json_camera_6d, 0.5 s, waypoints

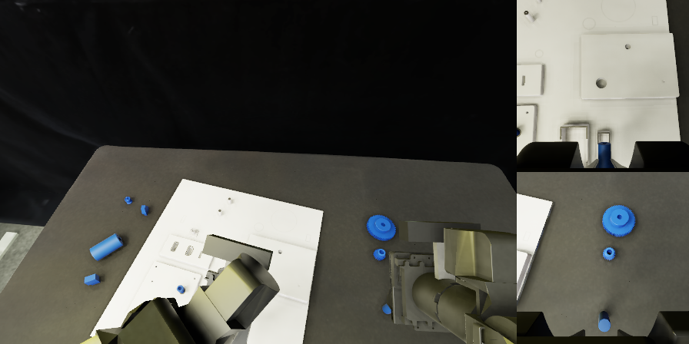R 242 221 437, 6 13 99, 100 2 -6, 36. L -40 255 437, 17 20 96, 95 21 -21, 11. Camera 569, -3 -63 -78
{"right": {"position": [0.242, 0.221, 0.437], "rotation": [0.023, -0.992, 0.127, 0.998, 0.015, -0.060], "gripper": 0.036}, "left": {"position": [-0.040, 0.255, 0.437], "rotation": [0.245, -0.957, 0.159, 0.954, 0.209, -0.215], "gripper": 0.011}}

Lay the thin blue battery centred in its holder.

{"right": {"position": [0.245, 0.226, 0.441], "rotation": [0.005, -0.995, 0.098, 0.999, 0.001, -0.045], "gripper": 0.036}, "left": {"position": [-0.039, 0.268, 0.455], "rotation": [0.236, -0.959, 0.159, 0.960, 0.204, -0.193], "gripper": 0.000}}
